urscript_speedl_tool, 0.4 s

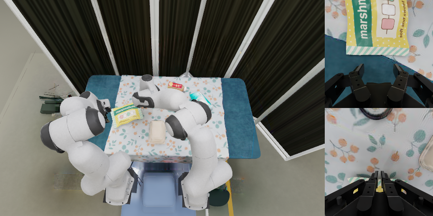R -116 1169 644, -11 99 -6, 35 -2 -94, 8. L -392 1171 542, 13 99 4, 34 -1 -94, 64. Camera 1237, 2 88 47, 100 -2 0

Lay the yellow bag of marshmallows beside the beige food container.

speedl(in_tool([0.005, 0.002, 0.036, 0.00, 0.00, 0.00]), a=5) # right
rq_move(231) # right
speedl(in_tool([-0.006, 0.000, 0.044, 0.00, 0.00, 0.00]), a=5) # left
rq_move(64) # left
